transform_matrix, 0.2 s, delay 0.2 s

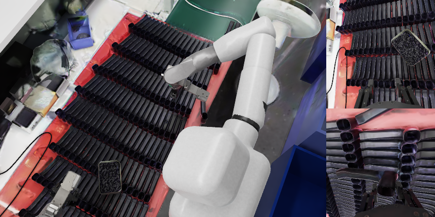R 299 -394 125, 7 -24 -97, -8 97 -24, 36. L 431 175 257, 23 -57 -79, -97 -4 -26, 42. Camera 53 208 1379, 19 -36 -91, -89 -46 0
right matrix: -0.994 -0.080 0.075 0.299 -0.095 0.967 -0.237 -0.394 -0.053 -0.243 -0.969 0.125; gripper: 0.036
left matrix: -0.119 -0.966 0.231 0.431 -0.821 -0.035 -0.570 0.175 0.559 -0.257 -0.789 0.257; gripper: 0.042

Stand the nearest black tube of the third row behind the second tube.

right matrix: -0.990 0.061 0.126 0.327 0.026 0.965 -0.260 -0.516 -0.138 -0.254 -0.957 0.123; gripper: 0.000
left matrix: -0.119 -0.966 0.230 0.431 -0.821 -0.035 -0.571 0.175 0.559 -0.257 -0.788 0.257
